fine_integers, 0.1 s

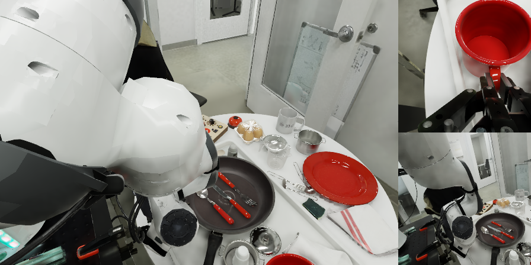R 345 -9 58, 13 63 -77, 98 -20 0, 13. Camera 213 -458 751, 37 68 -64, 88 -48 0
34452,-863,5768,-20200,-16435,-7363,1279

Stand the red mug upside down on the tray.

34376,-931,5980,-20195,-16430,-7347,0
